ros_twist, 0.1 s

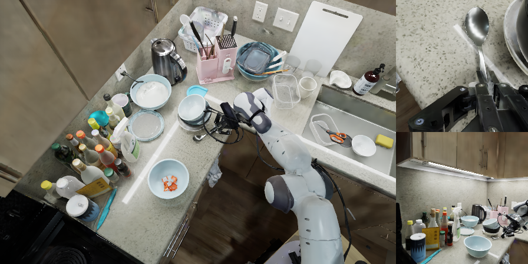R 735 -242 168, 29 65 -70, 95 -27 15, 9. Camera 317 216 1331, 36 -30 -89, -64 -77 0

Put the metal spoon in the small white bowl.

twist: {linear: {x: -0.021, y: -0.008, z: 0.198}, angular: {x: -0.02, y: 0.06, z: -0.21}}
gripper: {position: 0.000}
